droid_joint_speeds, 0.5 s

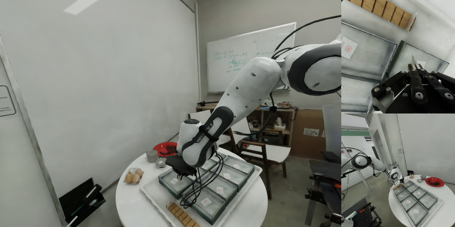R joints 14 60 -11 -88 21 162 74, 739 45 114, 26 -1 -97, 96 14 25, 2. Camera 400 572 628, 55 -80 -24, -83 -55 -9

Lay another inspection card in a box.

[-0.24, 0.06, 0.13, -0.08, 0.12, 0.46, -0.03, 1.00]
